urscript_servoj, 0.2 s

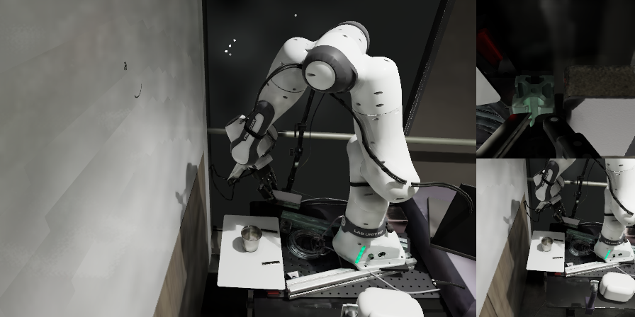R joints 11 17 -43 -144 4 128 158, 253 -214 77, -47 14 -87, -26 -97 -1, 51. Camera 362 741 893, 3 -83 -56, -100 -3 0
servoj([0.1862, 0.3039, -0.7550, -2.5167, 0.0637, 2.2406, 2.7540])
rq_move(109)

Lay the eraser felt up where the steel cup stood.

servoj([0.1620, 0.4884, -0.6973, -2.4803, 0.2092, 2.3254, 2.6569])
rq_move(169)
